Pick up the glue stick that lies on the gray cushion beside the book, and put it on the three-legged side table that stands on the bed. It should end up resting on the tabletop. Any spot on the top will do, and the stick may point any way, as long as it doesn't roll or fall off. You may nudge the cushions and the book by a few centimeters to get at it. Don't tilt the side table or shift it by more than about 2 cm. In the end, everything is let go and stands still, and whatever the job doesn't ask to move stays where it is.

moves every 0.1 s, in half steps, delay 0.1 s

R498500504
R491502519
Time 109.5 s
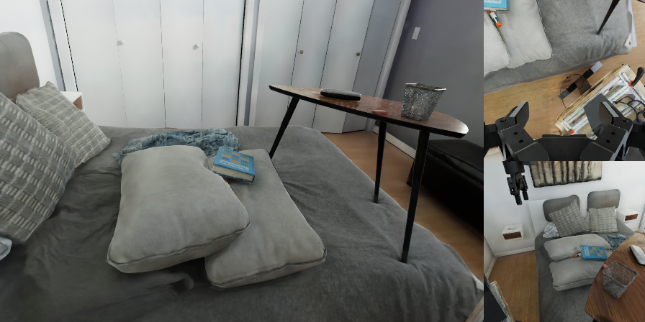C527 R593487403500600502600500492085

R479506542502496502500
R463512571502494504500
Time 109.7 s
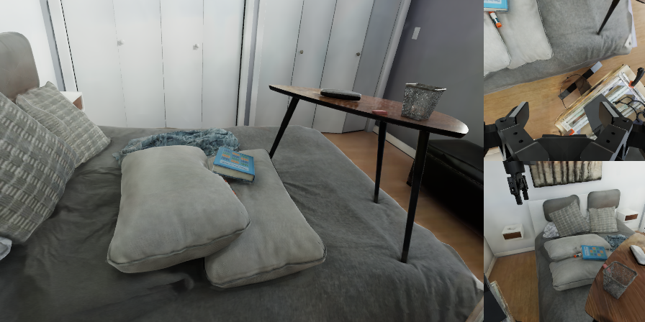C527 R593487404500600502600500492085

R445522602502492506500
R427534631505490508500
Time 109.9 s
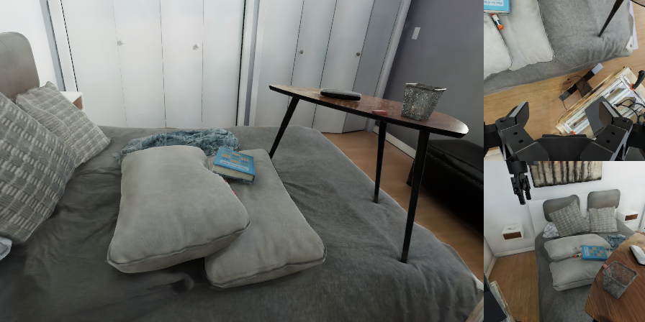C527 R590488409499600503600501494085

R408548657505486508500
R390568678505484510500
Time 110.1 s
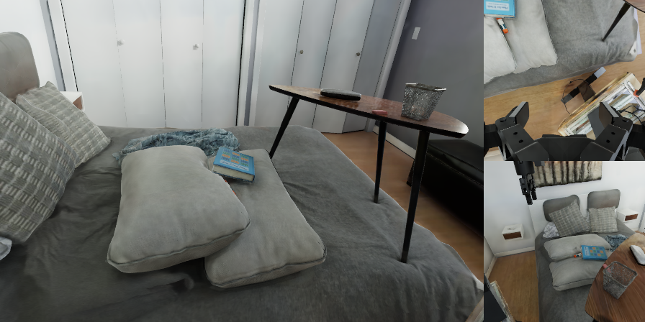C527 R586490417498600504600503496085

R373590695505482512500
R356616706505482512500
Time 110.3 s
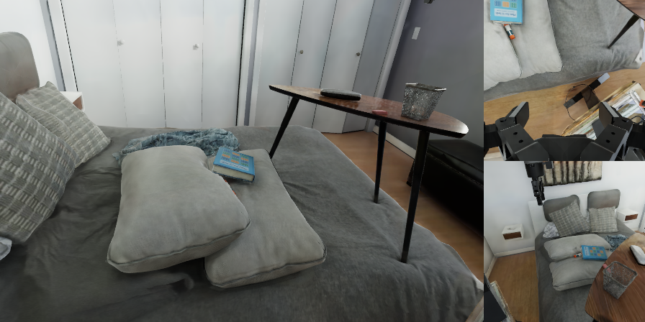C527 R580494428495600505600505499085

R385598660505486510500
R375622661505484510500
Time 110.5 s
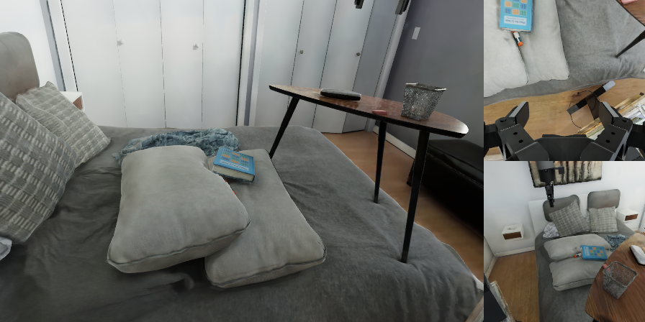C527 R571500440493600506600507503085

R363648662505482510500
R388624626505486508500
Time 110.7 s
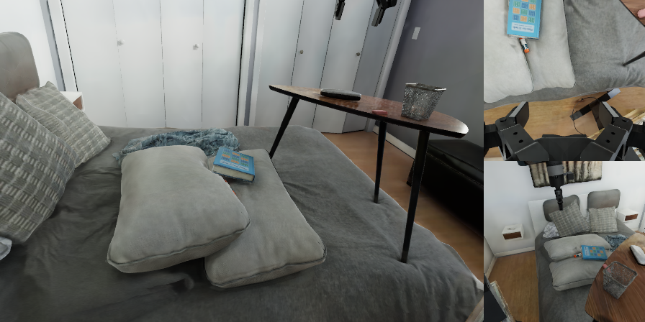C527 R564507449491599507599509506085

R371656631505484510500
R359688630505482512500
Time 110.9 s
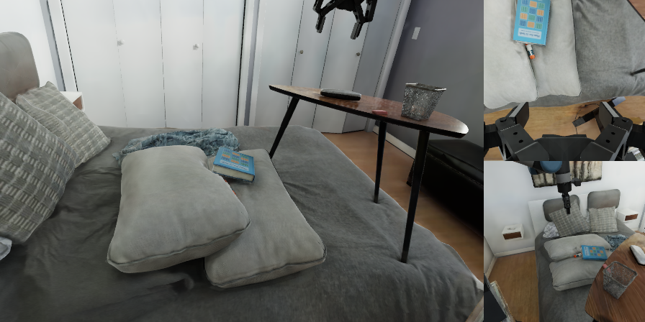C527 R557515458489599508599511509085

R385658602505486510500
R369692603505484512500
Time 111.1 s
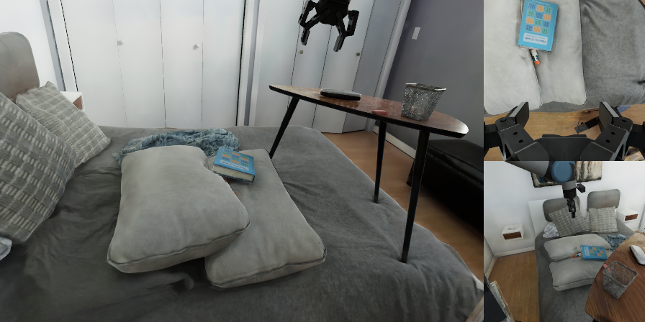C527 R549525466486599508598513513085

R360722594505482512500
R388684570503486510500
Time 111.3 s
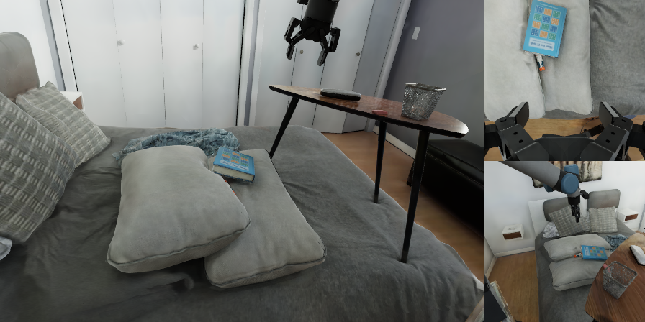C527 R542536472484598509598515516085

R378716562505484510500
R375742551505482510500
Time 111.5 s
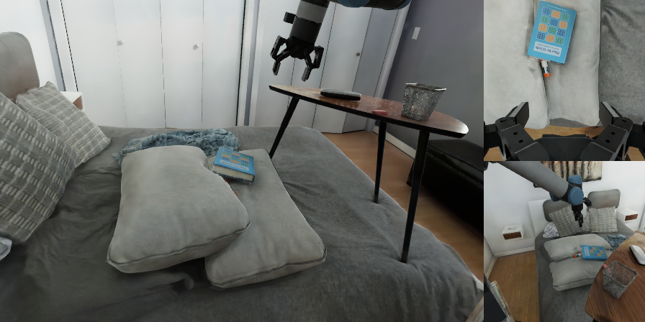C527 R534548477481598509597517519085

R400696535503486508500
R395722523503484510500
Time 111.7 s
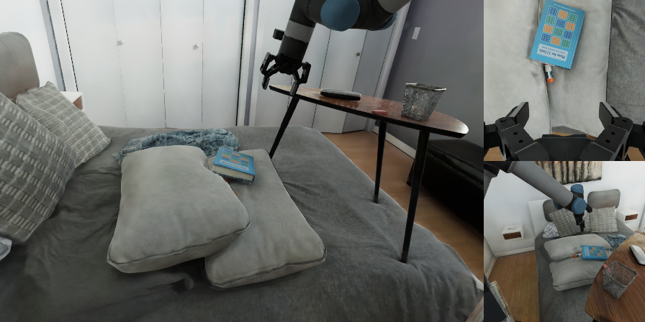C527 R527562480479597510596518523085

R398738509503484510500
R420692501503488508500
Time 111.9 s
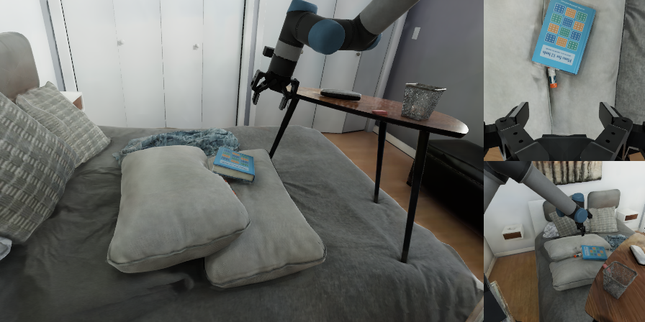C527 R521574481477597510595520525085

R421708489503486508500
R426714477503486508500
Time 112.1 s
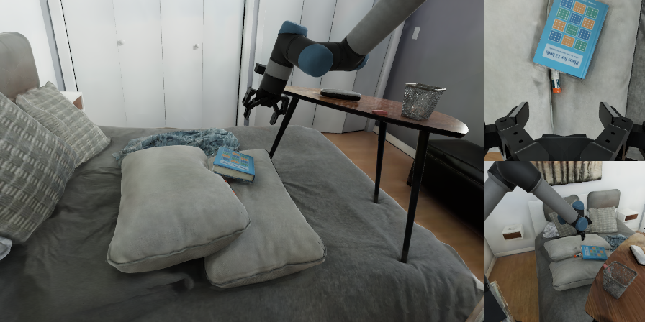C527 R516586482475596510593522528085

R428722467503486508500
R435718458503486508500
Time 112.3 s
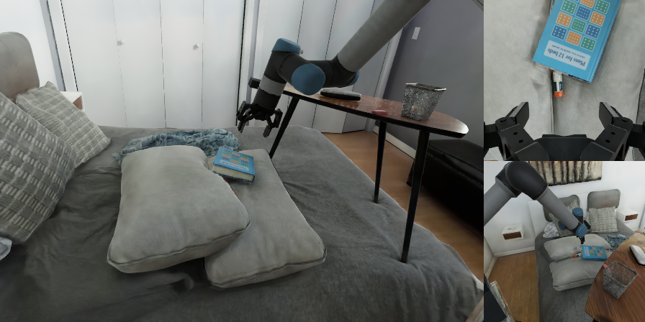C527 R512598481473596510592523531085

R445698456503488508500
R459664457502490506500
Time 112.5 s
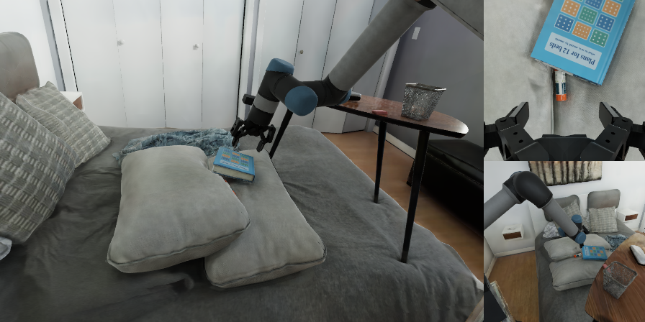C527 R508611479471595510591524534085

R471622464500492504500
R482580473500494502500
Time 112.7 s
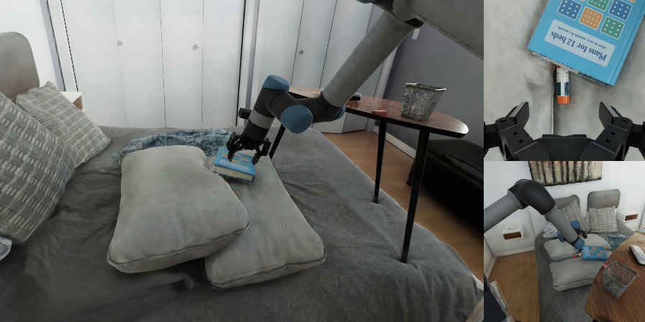C527 R506620476470595510590525536085

R491548481
R495528488
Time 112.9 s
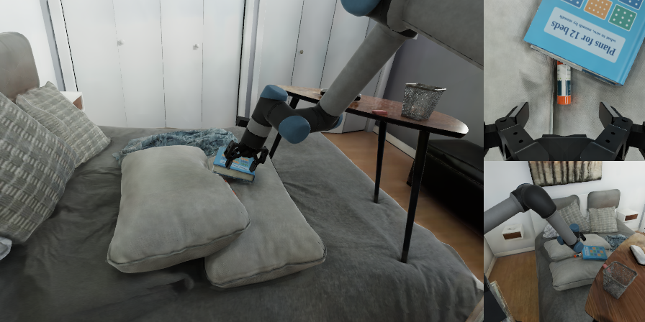C527 R505625475469595510590526537085

R497516490
R499510492
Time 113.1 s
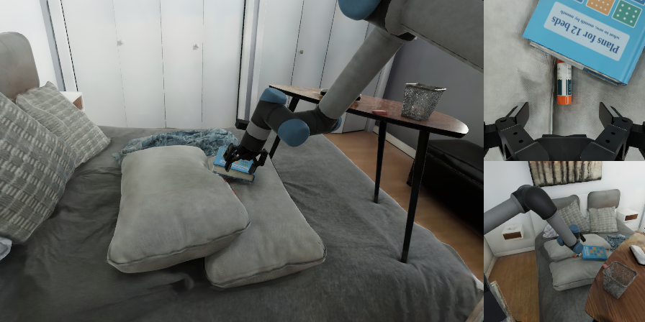C527 R504626475469595510589526537085

R500508494
R500506494
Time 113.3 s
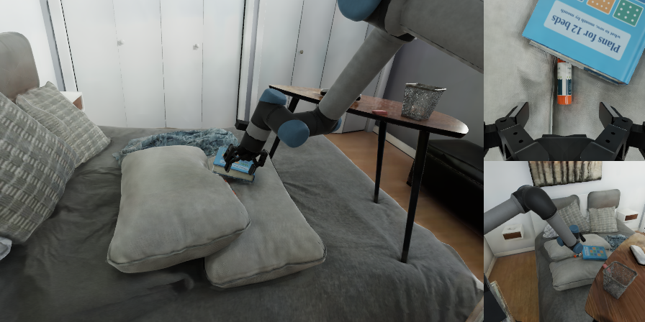C527 R504626475469595510589526537085

R500506496
R500502498
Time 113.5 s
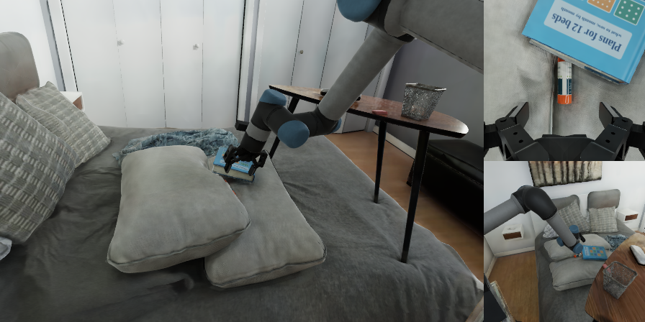C527 R504626474469595509589526537085

hold
hold
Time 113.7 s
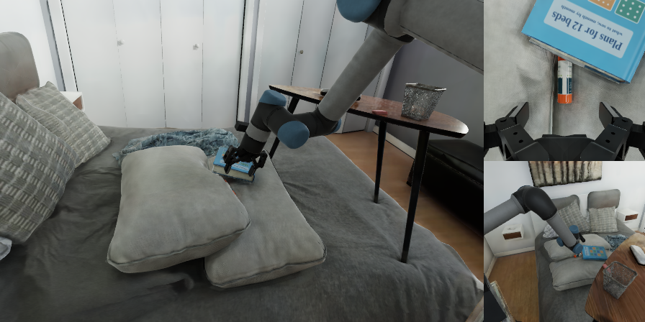C527 R504627474469595509589526537085

hold
R498510502500500500460
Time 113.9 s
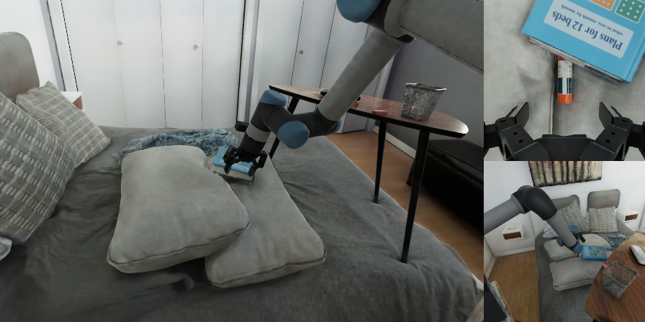C527 R504627474469595509589526537085

R494522504500500500460
R492528505500500500460
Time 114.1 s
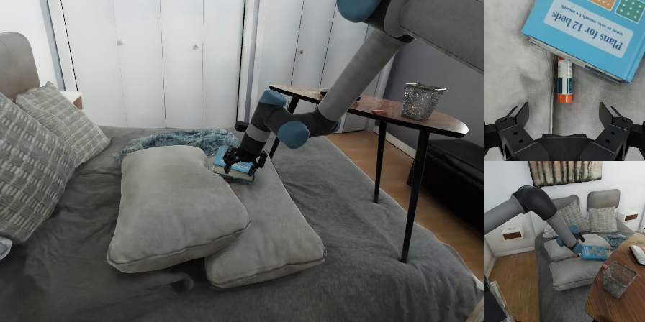C527 R504627474469595509589526537085

R490534505
R488538505500500500467
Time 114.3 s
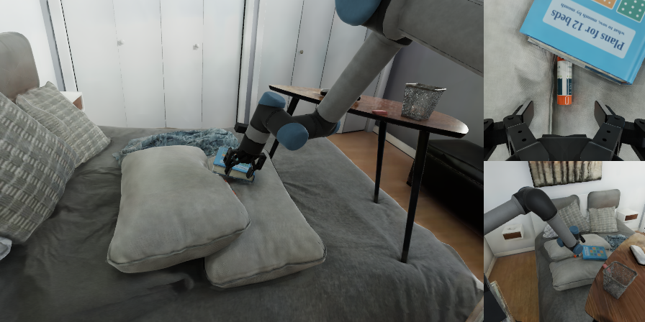C527 R504629474469595509589526537059

R488536505500500500482
R488536505
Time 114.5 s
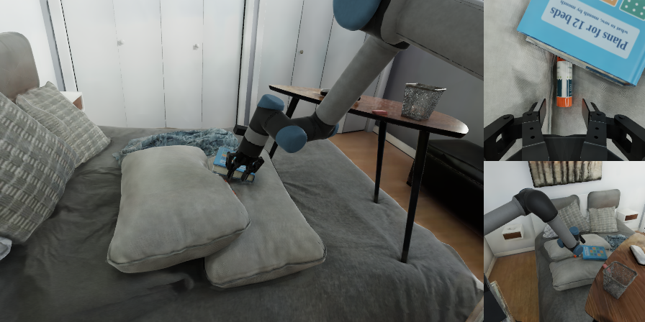C527 R503631475469595509589526537045

R488536505
R490534505
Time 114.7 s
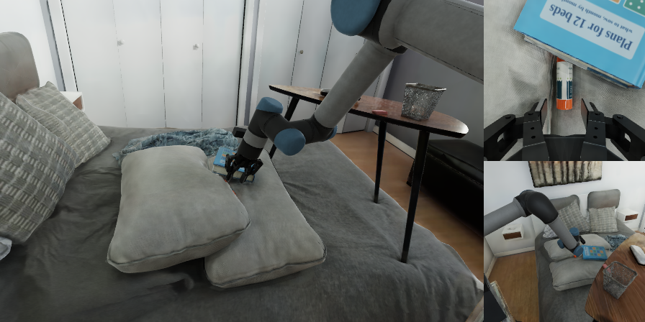C527 R502633475469595509589526537041

R492530503
R492528503
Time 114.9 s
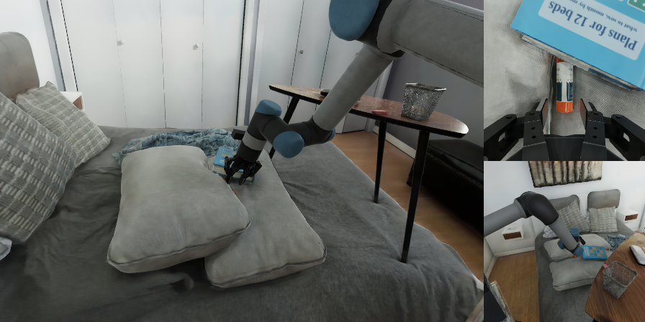C527 R502635475469595509589526537040

R492526503
R492524503
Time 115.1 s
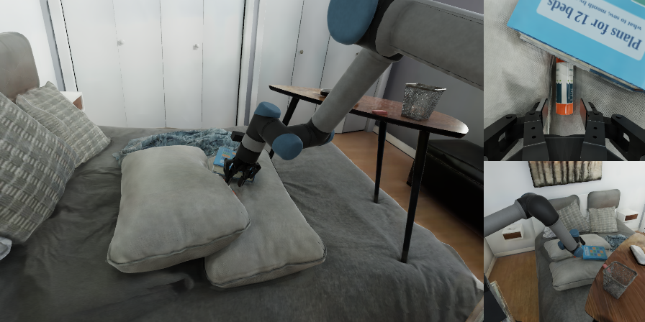C527 R501637475469595509589526537040

R494524502
R494522502
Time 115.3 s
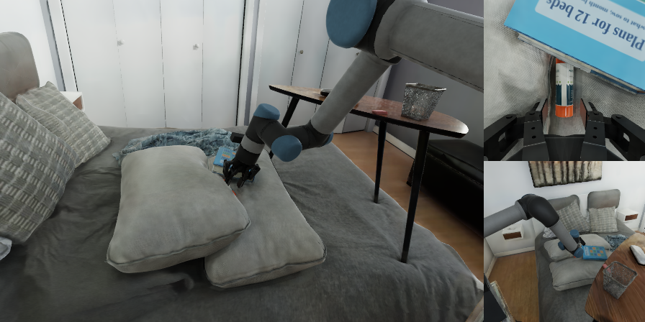C527 R501638476469595509589526537040

R496520500
R496518500
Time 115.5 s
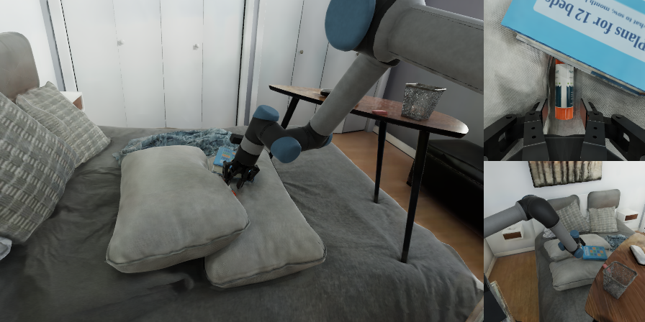C527 R500639476469595509589526537040

R496516500
R496516498
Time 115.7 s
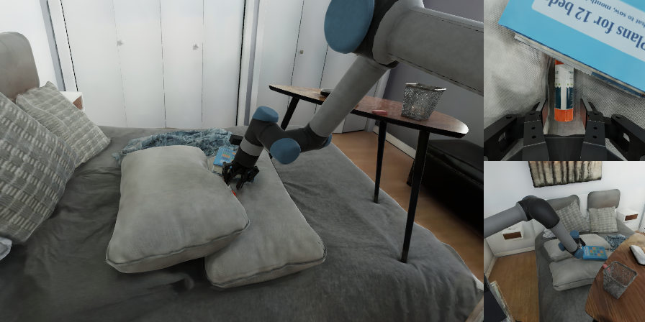C527 R500640476469595509589526537040

R496516498
R496514498
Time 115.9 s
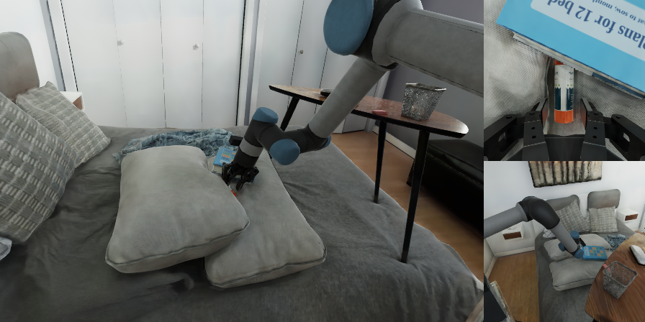C527 R500641476469595509589526537040

R496514498
R496512498
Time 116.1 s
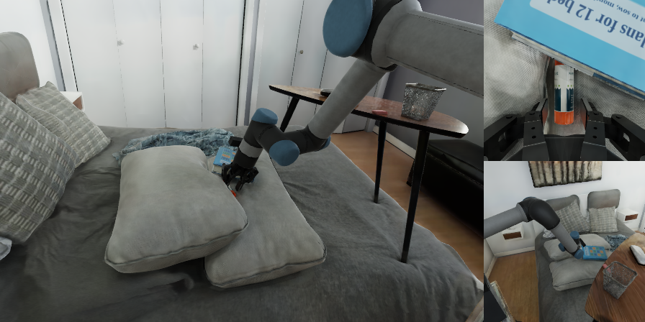C527 R500642476469595509589526537040

R498512498
R498512498
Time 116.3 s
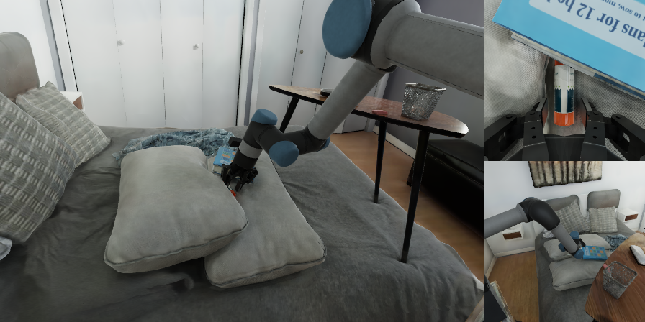C527 R499642476469595509589526537040

R498510498
R498510498
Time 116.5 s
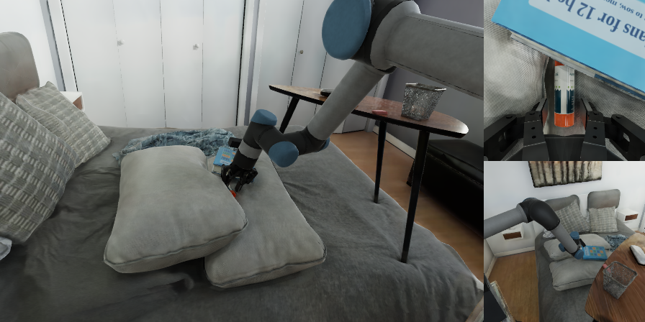C527 R499643476469595509589526537040

R498510498
R498510498
